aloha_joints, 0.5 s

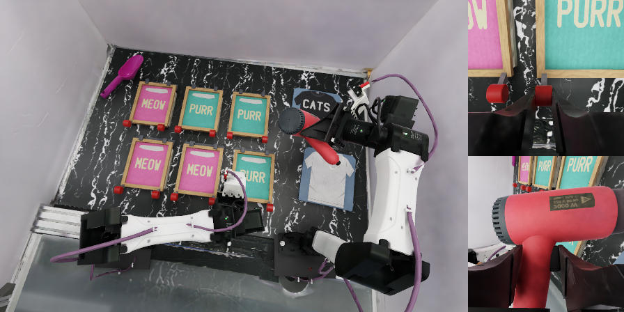R joints -17 81 78 -60 -57 6, 300 -249 263, 47 73 -50, 12 -61 -78, 54. L joints -81 105 75 -50 -36 -73, 123 -38 68, 61 -4 -79, -8 -100 -1, 20. Camera 38 -43 856, 30 0 -95, 4 -100 1
[-1.409, 1.834, 1.311, -0.878, -0.632, -1.274, 0.23, -0.301, 1.421, 1.353, -1.050, -1.002, 0.102, 0.62]

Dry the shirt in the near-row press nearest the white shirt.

[-1.417, 1.848, 1.278, -0.837, -0.635, -1.296, 0.55, -0.287, 1.417, 1.355, -1.027, -1.029, 0.106, 0.40]
